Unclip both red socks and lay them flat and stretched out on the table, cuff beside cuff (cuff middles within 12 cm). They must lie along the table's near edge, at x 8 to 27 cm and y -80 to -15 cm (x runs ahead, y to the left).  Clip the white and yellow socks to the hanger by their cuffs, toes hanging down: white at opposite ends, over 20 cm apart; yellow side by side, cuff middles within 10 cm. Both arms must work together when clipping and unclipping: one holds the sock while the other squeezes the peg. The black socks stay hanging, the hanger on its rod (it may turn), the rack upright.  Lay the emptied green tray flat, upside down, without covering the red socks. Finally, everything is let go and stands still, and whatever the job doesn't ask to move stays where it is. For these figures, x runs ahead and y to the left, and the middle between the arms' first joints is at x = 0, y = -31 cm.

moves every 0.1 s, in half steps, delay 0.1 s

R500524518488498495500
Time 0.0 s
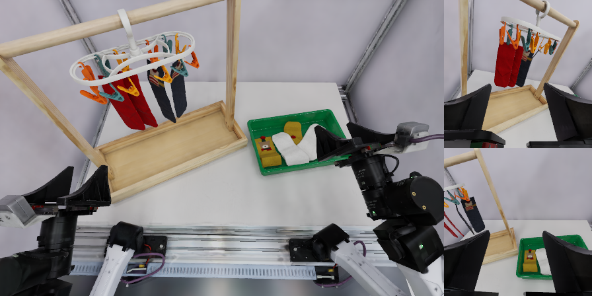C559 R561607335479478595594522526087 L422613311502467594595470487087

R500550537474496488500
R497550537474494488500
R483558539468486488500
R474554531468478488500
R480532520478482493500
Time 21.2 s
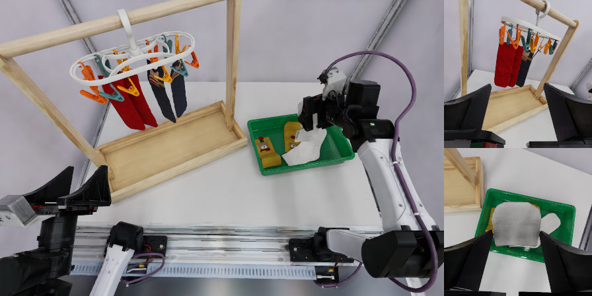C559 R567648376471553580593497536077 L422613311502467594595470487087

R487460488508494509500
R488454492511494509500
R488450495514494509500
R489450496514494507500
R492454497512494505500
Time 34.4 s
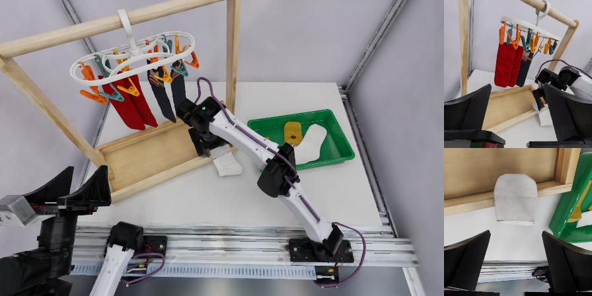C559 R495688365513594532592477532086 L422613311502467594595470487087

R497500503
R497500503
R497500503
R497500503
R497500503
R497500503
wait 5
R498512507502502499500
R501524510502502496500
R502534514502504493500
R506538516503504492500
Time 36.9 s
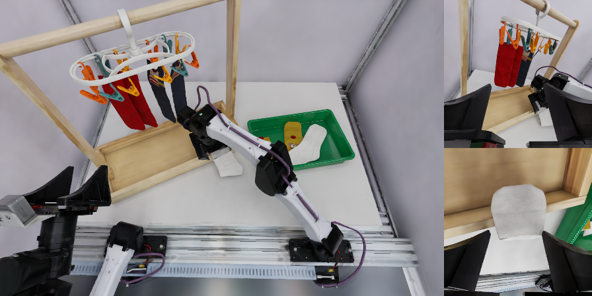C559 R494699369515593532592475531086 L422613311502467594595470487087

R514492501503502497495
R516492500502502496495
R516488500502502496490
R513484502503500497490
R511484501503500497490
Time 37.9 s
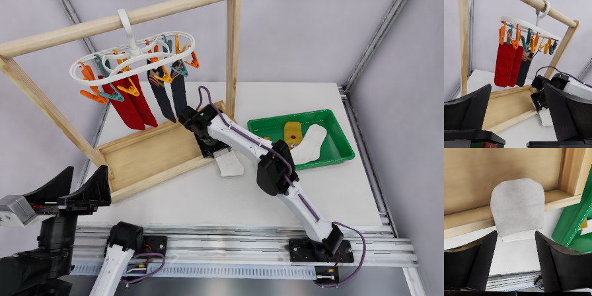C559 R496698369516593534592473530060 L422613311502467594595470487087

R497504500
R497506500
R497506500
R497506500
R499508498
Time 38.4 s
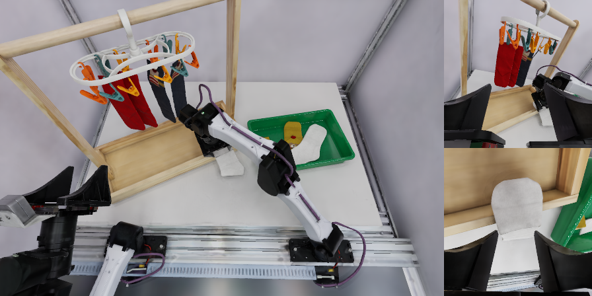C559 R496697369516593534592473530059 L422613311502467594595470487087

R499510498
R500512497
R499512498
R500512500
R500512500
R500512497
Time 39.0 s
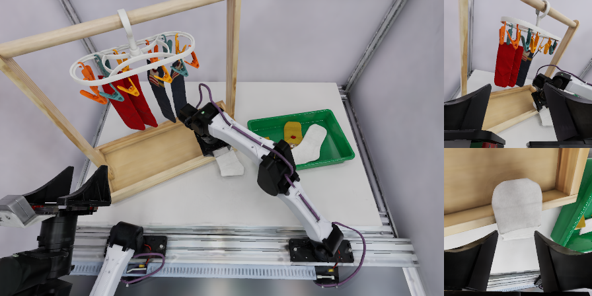C559 R496697370516593534592473530059 L422613311502467594595470487087

R500508497
R500504497
hold
hold
hold
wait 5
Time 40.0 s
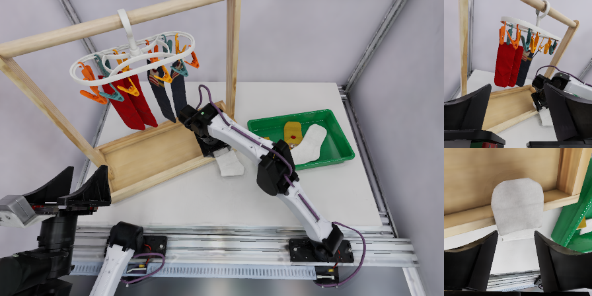C559 R496699369517593533591473530059 L422613311502467594595470487087

hold
hold
hold
R497498503
R497498503
R502494506501500502519
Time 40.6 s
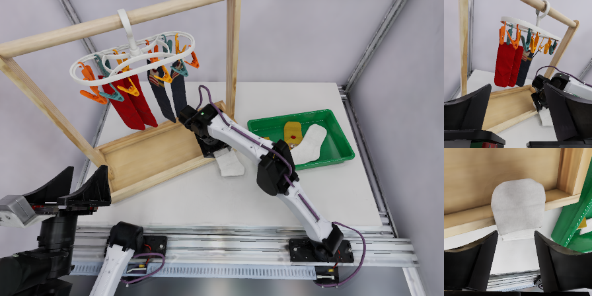C559 R496699369517593533591472530059 L422613311502467594595470487087

R505490509501500502519
R508488512499498508522
R510488515497494515510
R512488516495490528506
R504470517499486541500
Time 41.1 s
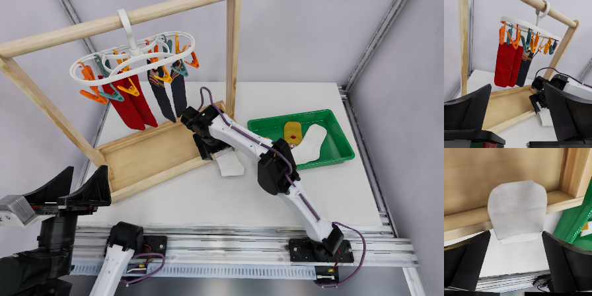C559 R499704369517594528591474532086 L422613311502467594595470487087

R490458522504488544500
R474456525510488542500
R467470523509490532500
R474488512507492520500
R481492509505494515500
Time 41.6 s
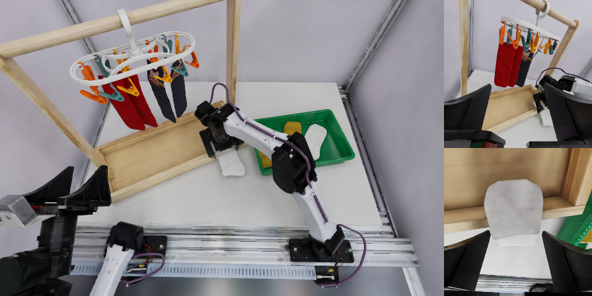C559 R500703371501596528593488536086 L422613311502467594595470487087

R485490507505496512500
R488488508505498512500
R489488509505498509500
R489484509506500510500
R488476513508500509500
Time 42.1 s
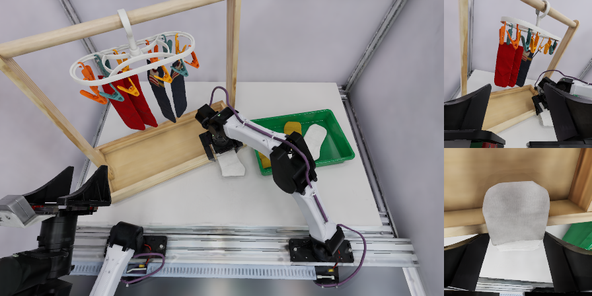C559 R499706370499596527592490538086 L422613311502467594595470487087

R488476513508500509500
R486474515509500511500
R486474515509500511500
R486474515509500511500
R488474513508500509500
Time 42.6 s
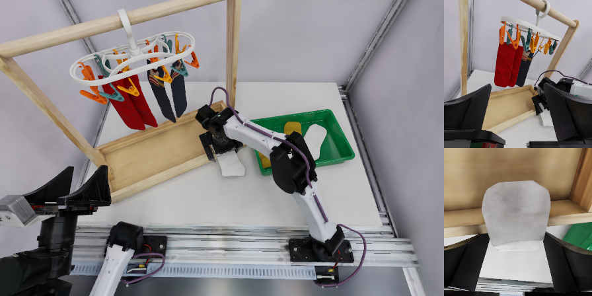C559 R499706370499596527592490538086 L422613311502467594595470487087

R489474515508500509500
R491478511507500508500
R494486508504500505500
R498496504
hold
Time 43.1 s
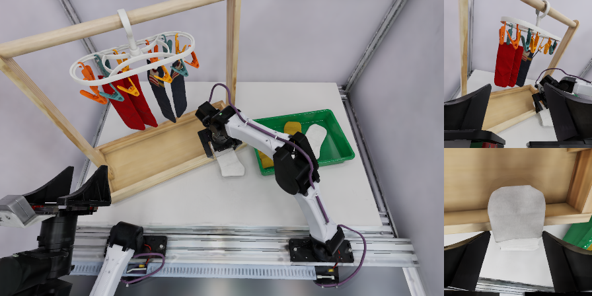C559 R498703372495595531592493538086 L422613311502467594595470487087

R503504500
R503504500
R503504500
R503504500
hold
R503504500
R503504500
R503504500
hold
R503504500
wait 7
R500504500497498503500
R501508502495496507500
R503510503494494511500
R504512502493492514500
R503512500496492511500
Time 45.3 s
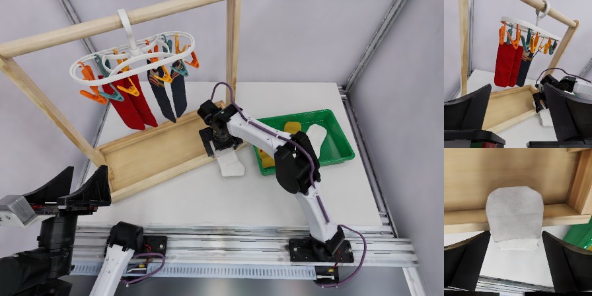C559 R498703372492596528592496539086 L422613311502467594595470487087

R498508501499494508500
R491496502502494509500
R489492502504494507500
R489492502504496507495
R489492502504496507495
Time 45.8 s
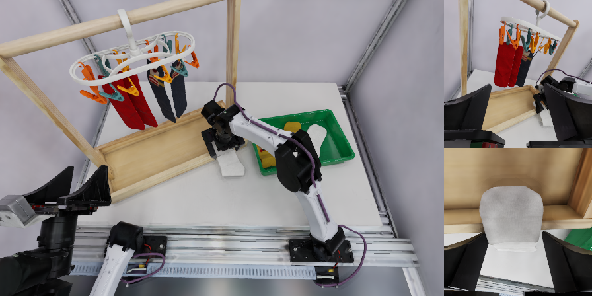C559 R500705372491596525592498540085 L422613311502467594595470487087

R490492501504498507490
R494492502504498505490
R495492504504500505490
R497492503504500502490
R497492503504500502495
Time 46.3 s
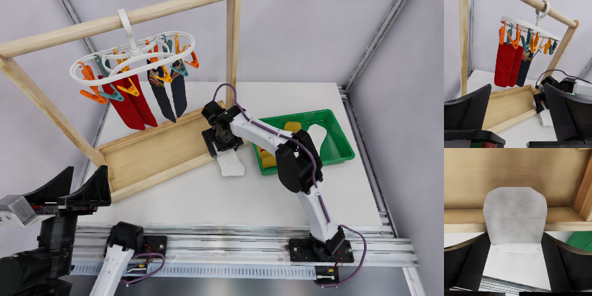C559 R499706372488596525591500541078 L422613311502467594595470487087

R497492503503500500495
R497492503503500500495
R498494501501500502505
R498494501
R498494501
hold
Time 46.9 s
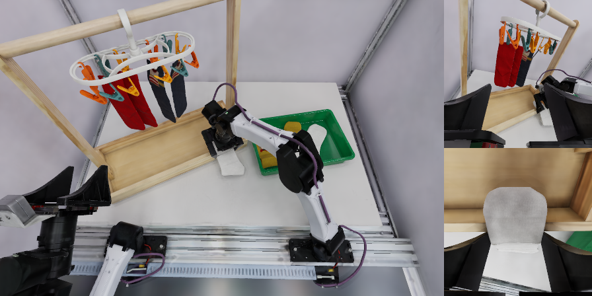C559 R498705372487596526591501542078 L422613311502467594595470487087

hold
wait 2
R505488493502500499500
R507476486506500500500
R510466478510500502500
R516460467513498502500
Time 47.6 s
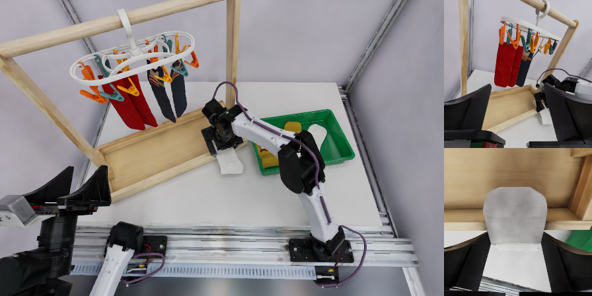C559 R498701373485594530591501542078 L422613311502467594595470487087

R523464459514500501500
R520470450514500501500
R519482446514500501500
R516490452514500501500
R516496460513500502500
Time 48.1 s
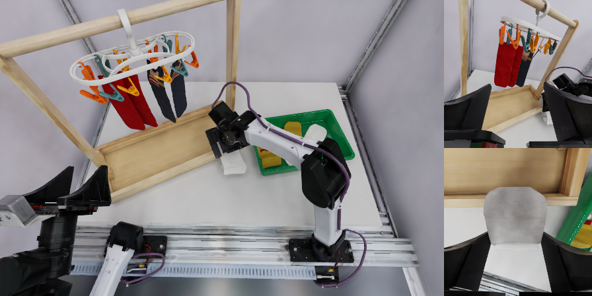C559 R502693366480590540591501542078 L422613311502467594595470487087

R510504475508500501500
R510510478506502498500
R509512479505502496500
R512516474503500497500
R513514470503500497500
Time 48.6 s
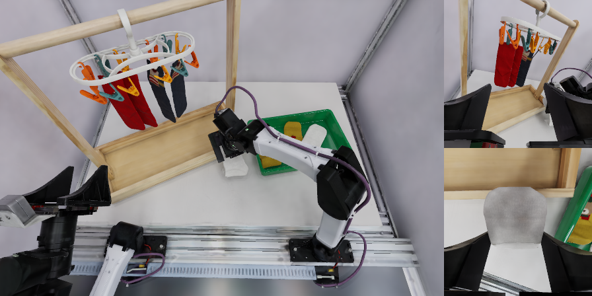C559 R503690362477585547591501542078 L422613311502467594595470487087

R513510473503500497500
R512510474505500496500
R507514478
R507518481
R507520486498502494500
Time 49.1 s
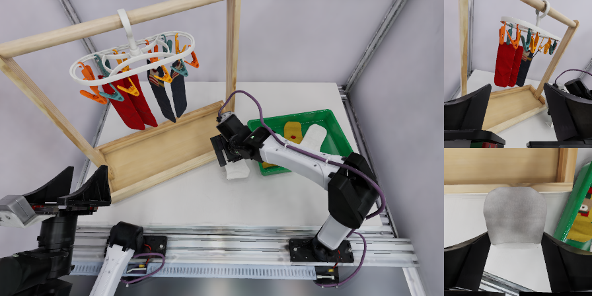C559 R504688360475582552591501542078 L422613311502467594595470487087

R508524488495502494500
R509524486493500492500
R508524485493500492500
R508522488493500492500
R508520488495500494500
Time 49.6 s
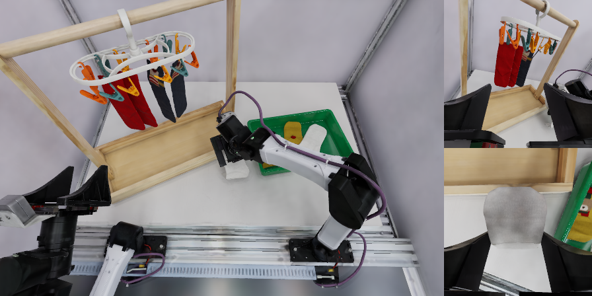C559 R504689359475582552591501542078 L422613311502467594595470487087

R508516491495500494500
R506514492495500494500
R505510496
R503508497
R500506500
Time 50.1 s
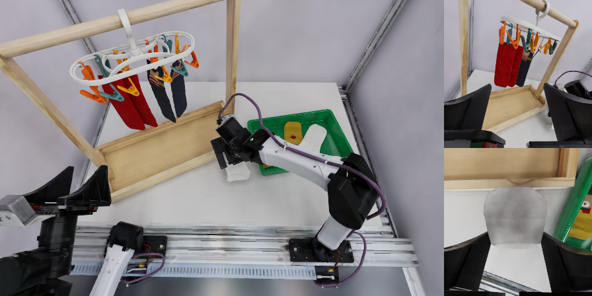C559 R505690358477583550591500542078 L422613311502467594595470487087

R498506501
R498504501
R497502503
R497498503
R497496503
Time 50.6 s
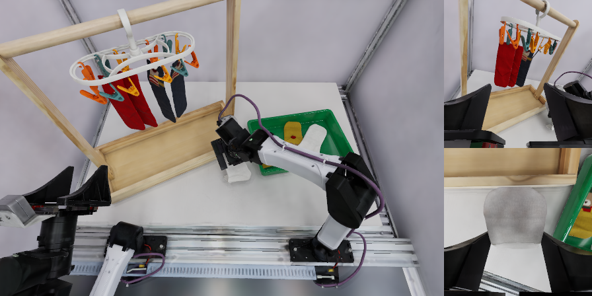C559 R506691358478584549591499542078 L422613311502467594595470487087

R497496503
R497496503
R497496503
R497496503
R497496503
R497496503
R497496503
R497496503
R497492497517502507500
R499490490530504513500
R501488483545506519500
R506478482552508524500
R499462496560510530500
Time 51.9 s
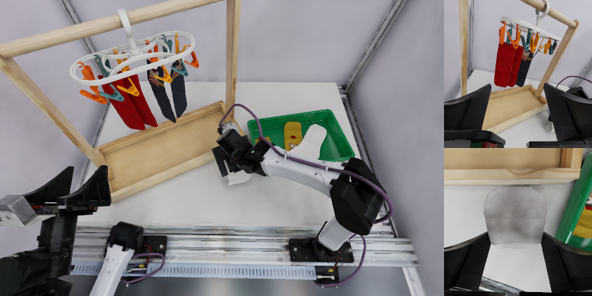C559 R507693353476576560591496542078 L422613311502467594595470487087

R499464498559512531500
R499470496552512529500
R499476490545512527500
R503482485534510521500
R506490479526510517500
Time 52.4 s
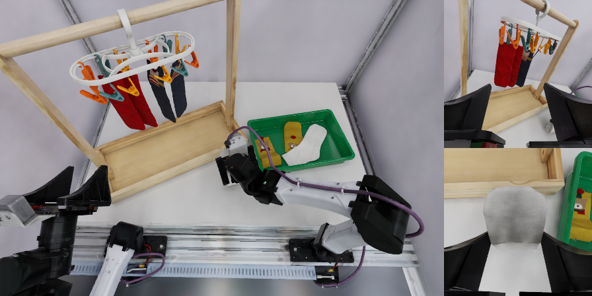C559 R507690351471554579593495537078 L422613311502467594595470487087

R509496471516508512500
R514502464512508511500
R517508459508508509500
R520514456507510508500
R521522458505510509500
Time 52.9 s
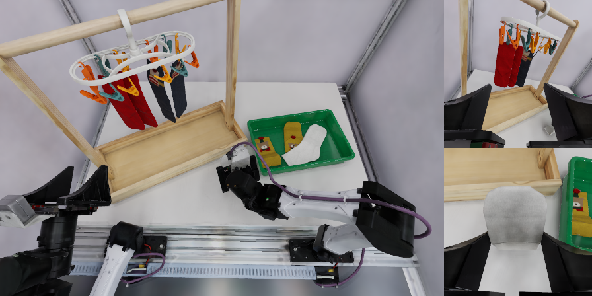C559 R506689345472544585594495534078 L422613311502467594595470487087

R523526462504510507500
R526528466504512507500
R525524471505512506500
R521516482505512506500
R522518486505510506500
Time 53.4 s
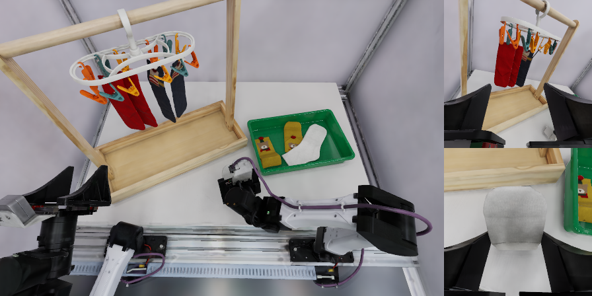C559 R507693337473542587595497531078 L422613311502467594595470487087

R522522489505510503500
R524528487504510502500
R522526489503508500500
R522526492503508500500
R523526493504508499500
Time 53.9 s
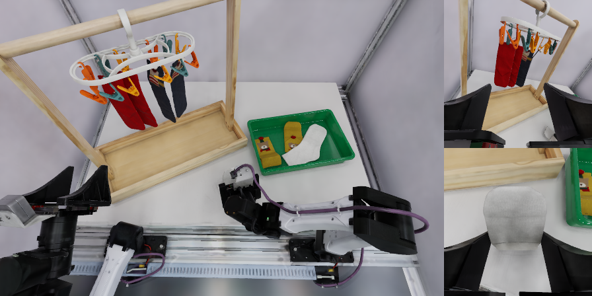C559 R508695335474540588596499529078 L422613311502467594595470487087

R523528490503506497500
R523530490503506497500
R523526493503506497500
R523520496503506497500
R521518497503506497500
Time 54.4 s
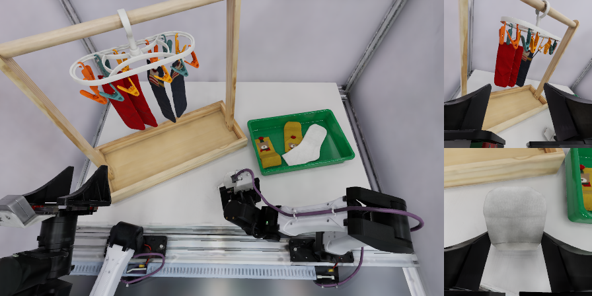C559 R508698333475539589596499527078 L422613311502467594595470487087

R523514499
R521514500
R521516500
R521516500
R520514499
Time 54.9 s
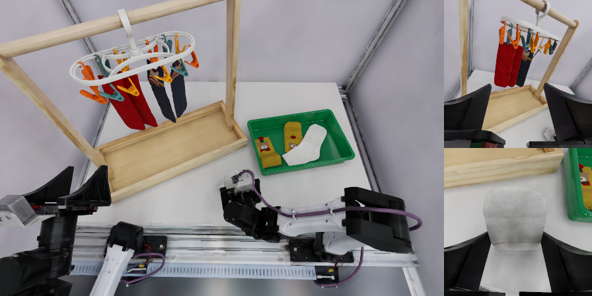C559 R509698333476538589596499526078 L422613311502467594595470487087

R513508499
R504500502
R500498500
hold
hold
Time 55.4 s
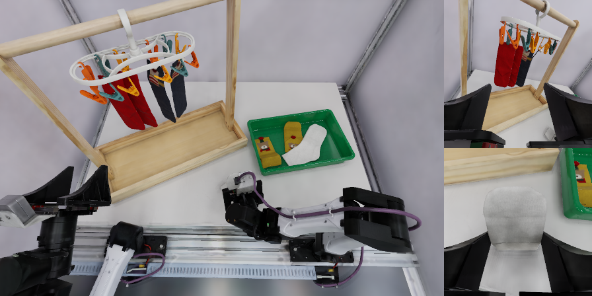C559 R511699333478538590597497525078 L422613311502467594595470487087

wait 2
R502504493504498502500
R501510486508498503500
R503514479507500502500
R503512479
R503508479498504501500
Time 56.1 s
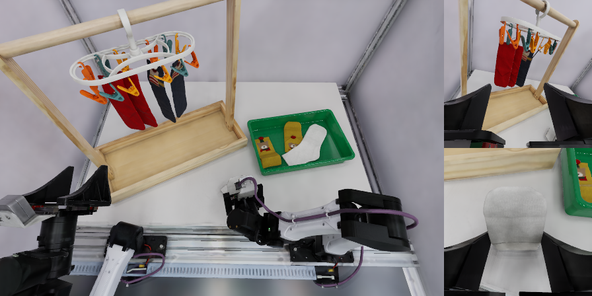C559 R511701330476536590596497527078 L422613311502467594595470487087

R507508478494506500500
R513514475492506497500
R513510475490506495500
R509512474488504495500
R509516471483502493500
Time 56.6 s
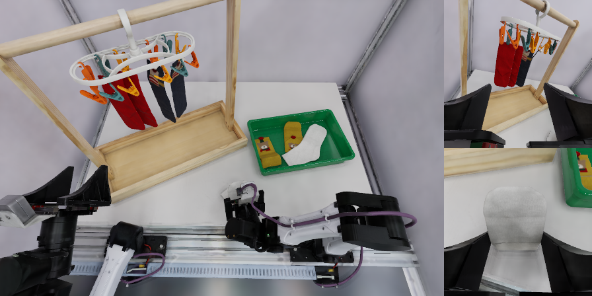C559 R512702326478536591597499524078 L422613311502467594595470487087

R509520471483502493500
R509522471481500493500
R509524471481500493500
R509526471479498491500
R509530468478498490500
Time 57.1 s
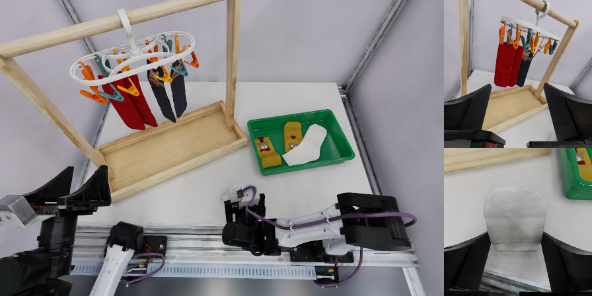C559 R512702323481539590598500521078 L422613311502467594595470487087

R511532467475498490500
R509532471478496490500
R509532474481496490500
R509532477481494490500
R507532478481494490500
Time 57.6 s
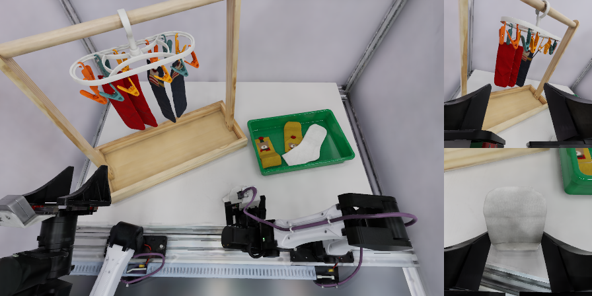C559 R512703322482540590598500520078 L422613311502467594595470487087

R509532479481494490500
R507532481481494490500
R506532479481494490500
R506532479481494490500
R507530481482494489500
R505510488475498487500
R506490495470502487500
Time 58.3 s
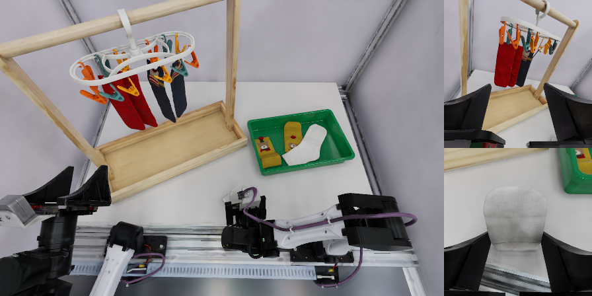C559 R513703321482541589598500519078 L422613311502467594595470487087

R504472502466506485500
R506452510468510488500
R508442512471516491500
R512442511472520492500
R521450509471526491500
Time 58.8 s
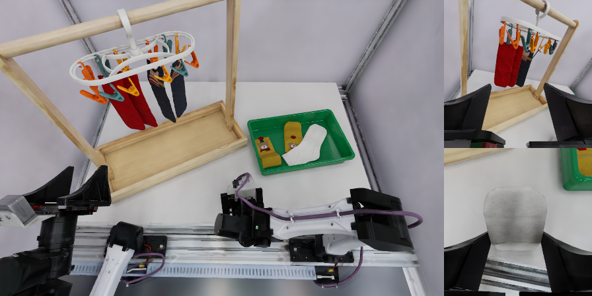C559 R511696322490557581599499513078 L422613311502467594595470487087

R526454509471532491500
R531468505472532490500
R533480501474530488500
R534486497475528490500
R530484498477528491500
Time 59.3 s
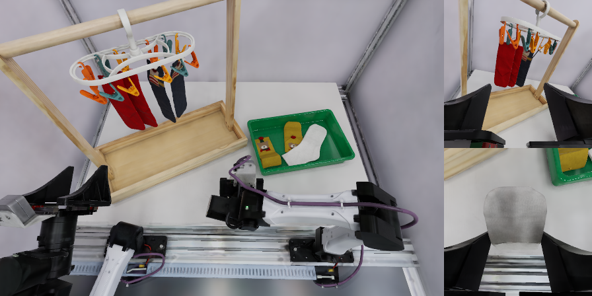C559 R513689324504568574600499496078 L422613311502467594595470487087

R528480502476534494500
R528476502473540497500
R532478504470546497500
R538480501469548498500
R541486499467550499500
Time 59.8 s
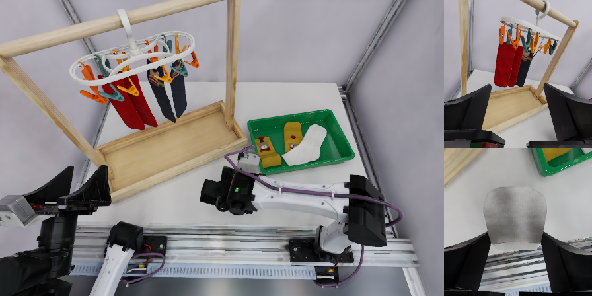C559 R514686326517575563597499475078 L422613311502467594595470487087

R544490496467550502500
R544494493467550505500
R544496493468550506500
R539498493471546506500
R533498492473540505500
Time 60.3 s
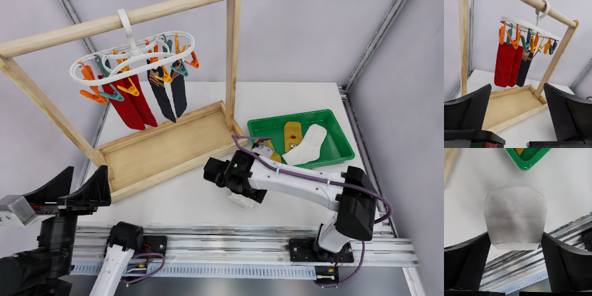C559 R520686328529585544585498448078 L422613311502467594595470487087

R530500492476536505500
R527500492477534507500
R536502493477536507500
R541502496475540508500
R550506494475538508500
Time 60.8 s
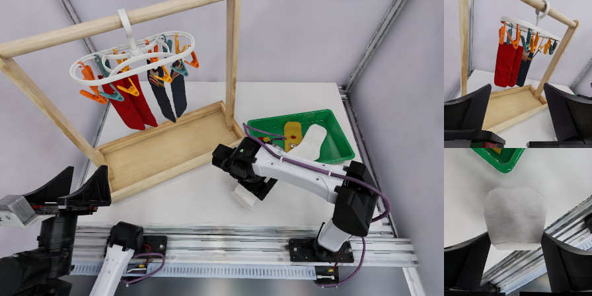C559 R524687330532591528571497430078 L422613311502467594595470487087

R556508488477534507500
R569514482480532507500
R579516479482530510500
R586516483485530513500
R586516489488530516500
